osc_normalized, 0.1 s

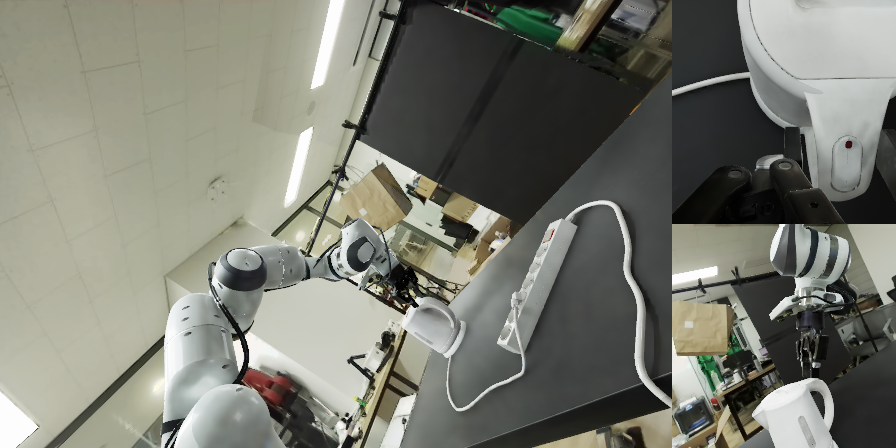R 694 324 186, 0 48 -88, 100 -2 -1, 45. Camera -46 -571 345, 68 71 17, 46 -23 -86

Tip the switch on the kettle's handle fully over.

[0.004, 0.000, -0.004, 0.000, 0.000, 0.000, -0.02]
